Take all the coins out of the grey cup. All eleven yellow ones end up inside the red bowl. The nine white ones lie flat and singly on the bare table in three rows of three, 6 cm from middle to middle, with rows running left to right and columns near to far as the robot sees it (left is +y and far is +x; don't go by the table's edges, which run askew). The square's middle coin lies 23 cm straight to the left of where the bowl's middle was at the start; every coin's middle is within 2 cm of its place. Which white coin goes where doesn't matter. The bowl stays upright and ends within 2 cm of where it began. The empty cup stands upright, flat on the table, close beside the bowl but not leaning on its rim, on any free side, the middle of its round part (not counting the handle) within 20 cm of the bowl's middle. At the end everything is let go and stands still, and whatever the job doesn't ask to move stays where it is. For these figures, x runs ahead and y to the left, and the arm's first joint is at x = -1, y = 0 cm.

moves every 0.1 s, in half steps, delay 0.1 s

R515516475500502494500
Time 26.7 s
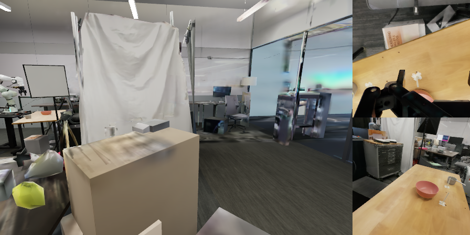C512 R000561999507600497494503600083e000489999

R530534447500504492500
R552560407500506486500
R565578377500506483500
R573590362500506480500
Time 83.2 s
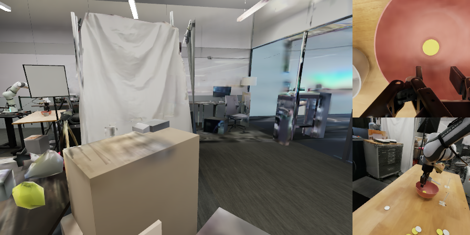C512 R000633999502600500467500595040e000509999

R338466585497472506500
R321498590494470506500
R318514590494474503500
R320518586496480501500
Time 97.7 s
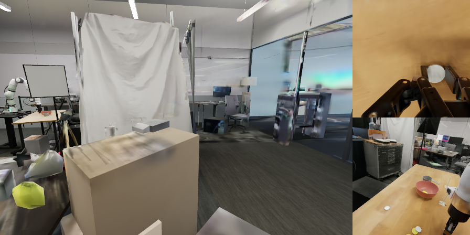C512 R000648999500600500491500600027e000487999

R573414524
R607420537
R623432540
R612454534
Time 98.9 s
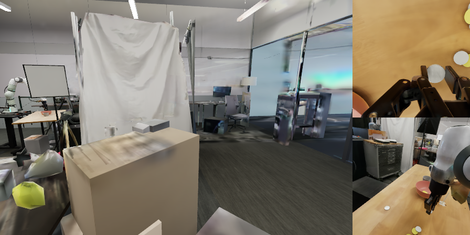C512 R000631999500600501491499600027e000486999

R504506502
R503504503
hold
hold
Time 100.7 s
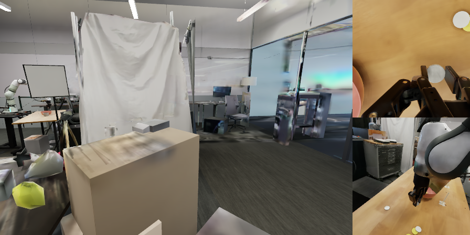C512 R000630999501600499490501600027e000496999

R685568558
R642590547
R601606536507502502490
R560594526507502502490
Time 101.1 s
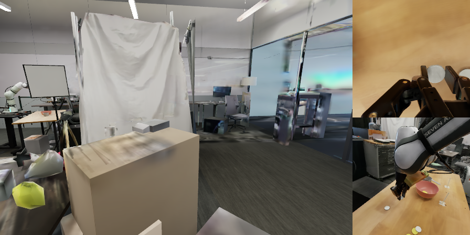C512 R000637999501600497490503599027e000515999

R536568518507504502490
R524540516508504500490
R517520515510504502490
R511512512510504502490
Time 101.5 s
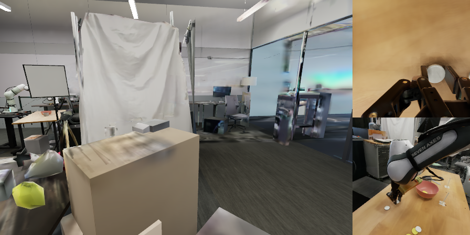C512 R000647999501600496489504599027e000526999

R507512510510504502490
R504514510510504502490
R503514509510504502490
R503514509510504502514
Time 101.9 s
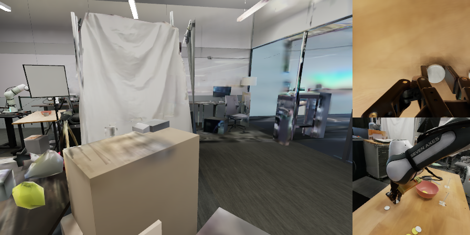C512 R000647999501600496489504599027e000527999

R503512509510504502514
R504510507508502503514
R504506504506500500507
R500472503
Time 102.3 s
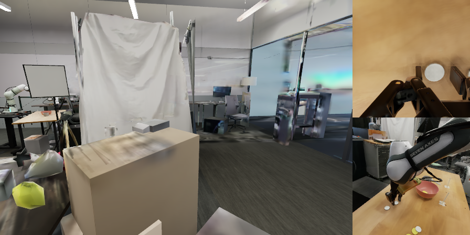C512 R000648999500600499492501600041e000528999

R497440503
R449424504504498502500
R399416505507498502500
R346434503510496504500
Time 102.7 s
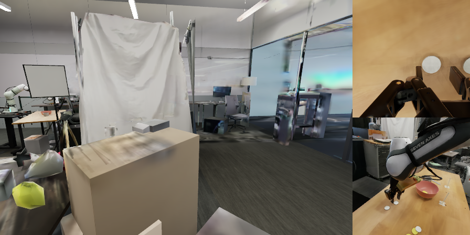C512 R000644999501600501493499600040e000525999

R309452502511496503500e407330475
R285468497511496503505
R275474493513496502505
R280486489511494500505
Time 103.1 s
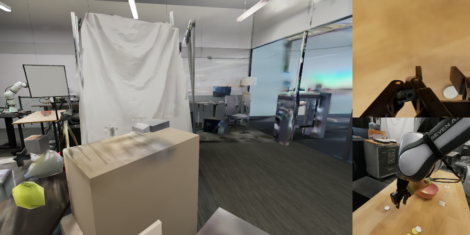C512 R000639999499600507494493600043e000508999

R288492486511494500500
R336516482507494499500
R384536480504496499500
R433534481502496496500
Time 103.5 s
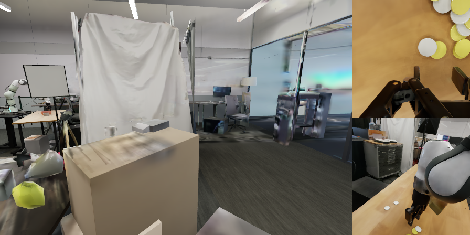C512 R000643999497599513493487599046e000497999

R462528483502496496500
R480518488500494494500
R487512493499494496500
R489510494500496497500
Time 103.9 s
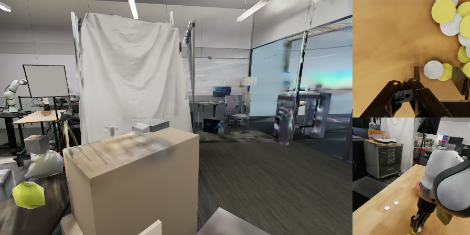C512 R000647999497599513494487599046e000497999

R490510496
R490506496500496497500
R493504496499494496500
R493502496499494496500
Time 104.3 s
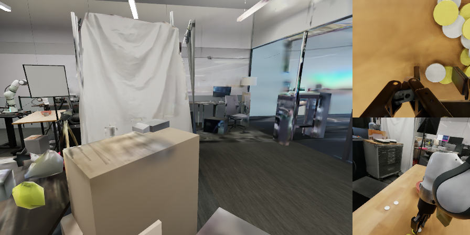C512 R000649999497599513494487599046e000497999

R493502496499494496500
R493502496499494496500
R493502496499494496500
R492502497
R490502496
R490502496
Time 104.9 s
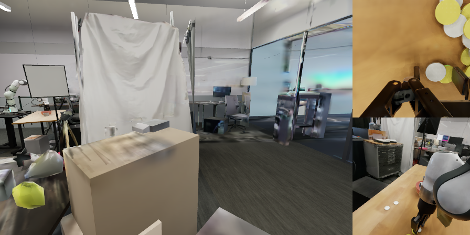C512 R000649999498599513492487599046e000497999

R490502496
R490502496
R490502496
R490502496
R490500496500500500460
R490498496500500500460
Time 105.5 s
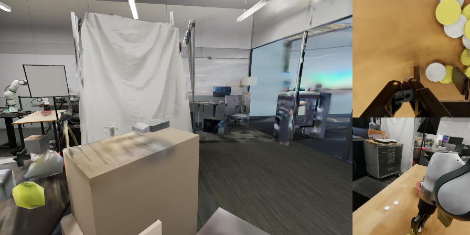C512 R000649999499599513491487599045e000497999

R490496496500500500460
R489498497500500500466
R487470495499500501474
R487450495499500501474
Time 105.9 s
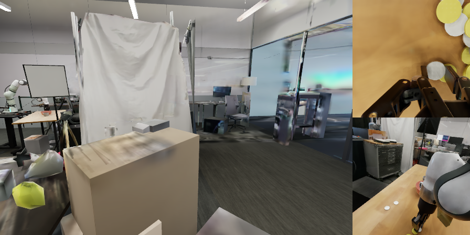C512 R000648999499599513491487599027e000497999

R496418484492500500474
R502394473483500500490
R505392465476500501490
R504404463474502502490
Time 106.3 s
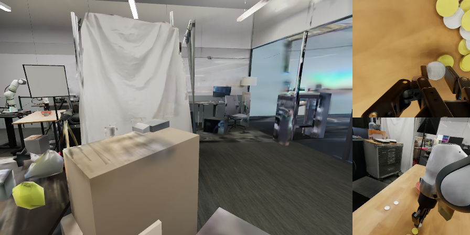C512 R000641999501600510490490599027e000494999

R498434472480504502490
R493460479486506502490
R492478483491506503490
R490486487491504503490
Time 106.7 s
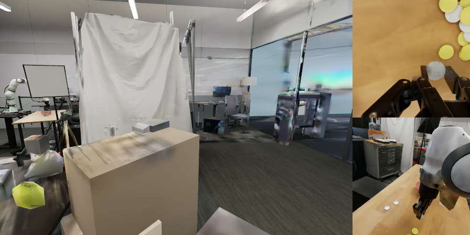C512 R000632999501600503489497599027e000489999

R490486487493504504490
R490486487493504504490
R493486493494504503490
R496486496
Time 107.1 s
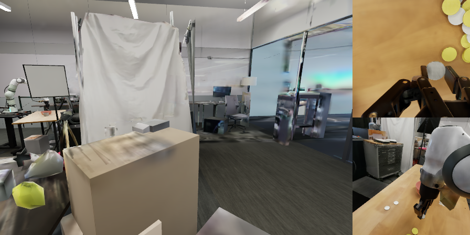C512 R000632999500600501490499599027e000489999

R499490499
R499496499
R499500499
hold
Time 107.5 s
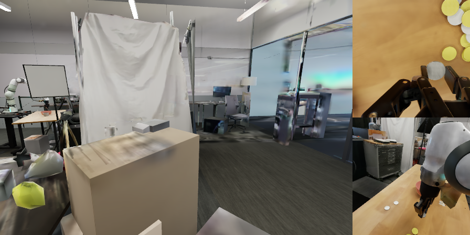C512 R000630999499600500491500600027e000489999

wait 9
R536506494
R568510485
R621516470
R661526460
R686534455
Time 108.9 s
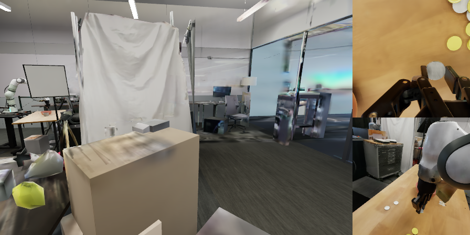C512 R000630999500600499493501600027e000491999

R699542457
R696556465
R692568472504496502490
R647590490507496502490
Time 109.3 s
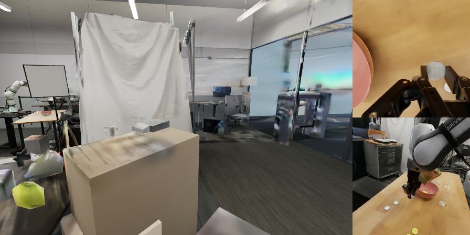C512 R000632999501600497493503600027e000504999

R605608503507494502490
R560594514508494503490
R536570521508496503490
R524542522510496502490
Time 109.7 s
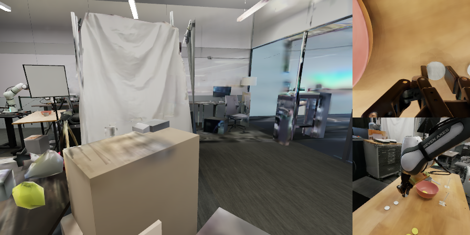C512 R000644999501600496493504600027e000521999

R518522519510498502490
R512514516510498502490
R510514513510498502490
R505516511511498503490
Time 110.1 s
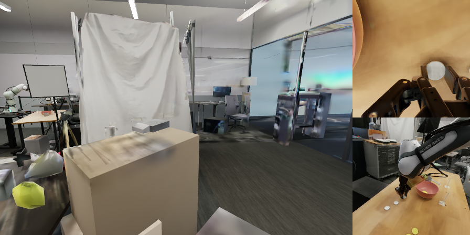C512 R000646999501600496492504600027e000525999

R505516511511498503490
R505516511511498503514
R507514510508498503514
R507514510508498503514
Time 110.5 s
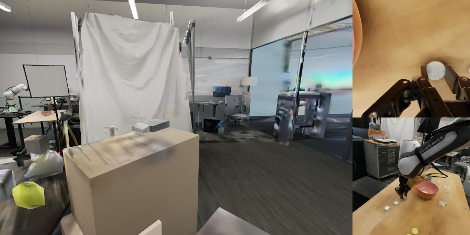C512 R000647999501600496492504600030e000525999

R507510507507498502507
R503478506506498500500
R498446504
R458428526499500501500
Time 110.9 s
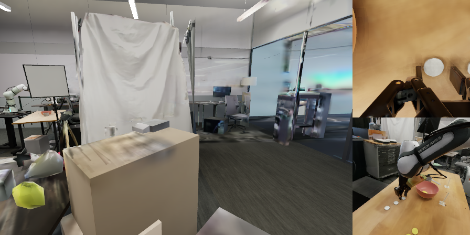C512 R000647999501600500491500600040e000526999

R417418546
R371434567493500501500
R337454578490502501500
R321470576486504500500
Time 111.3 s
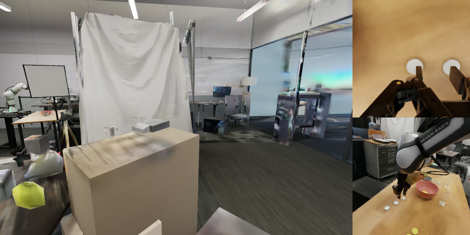C512 R000640999500600501489499599040e000518999

R316478565483506497500
R318480555482506495505
R322478551483506494505e402400524
R329484547485506493505e408414519
